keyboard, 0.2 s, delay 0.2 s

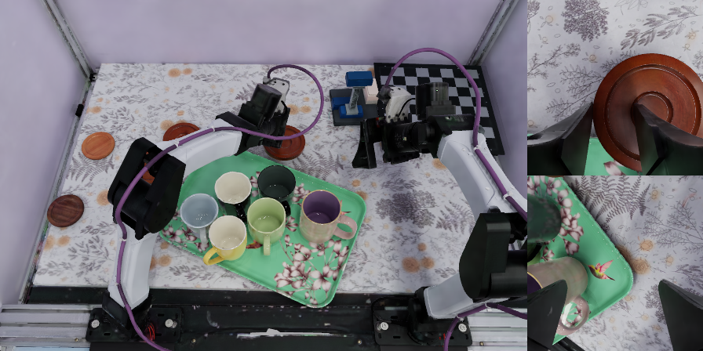R 223 792 510, -50 75 44, 86 33 40, 89. L 0 872 638, 28 69 67, 93 -1 -37, 37. Camera 948, -2 86 51, 100 2 0

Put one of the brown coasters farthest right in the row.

L> d28 f1 w3 x13
